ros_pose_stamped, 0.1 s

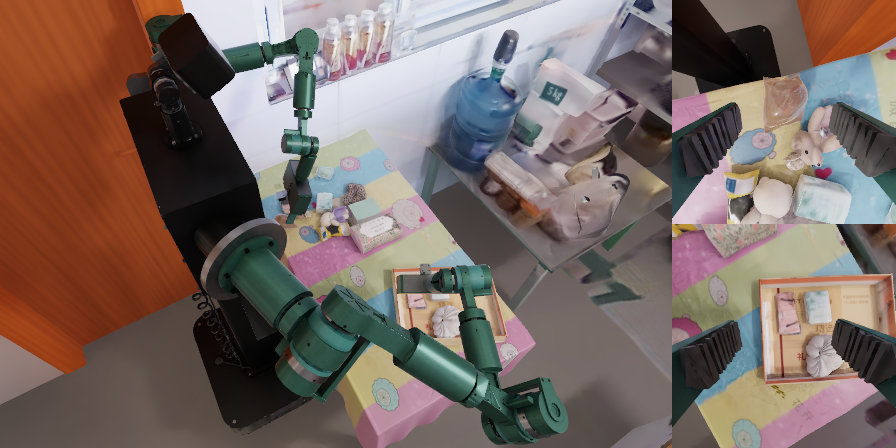R 384 -267 170, 21 37 -90, 88 -47 2, 79. L 188 200 83, -32 9 -94, 23 97 2, 75. Camera -75 -649 1230, 27 52 -81, 89 -46 0
right_pose: {position: {x: 0.3840, y: -0.2669, z: 0.1697}, orientation: {x: -0.835, y: -0.504, z: -0.191, w: 0.105}}
right_gripper: {position: 0.0794}
left_pose: {position: {x: 0.1881, y: 0.2001, z: 0.0831}, orientation: {x: -0.112, y: -0.980, z: -0.030, w: 0.164}}
left_gripper: {position: 0.0755}

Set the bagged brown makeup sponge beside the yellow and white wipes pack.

right_gripper: {position: 0.0800}
left_pose: {position: {x: 0.1860, y: 0.2011, z: 0.0743}, orientation: {x: -0.105, y: -0.980, z: -0.029, w: 0.168}}
left_gripper: {position: 0.0749}
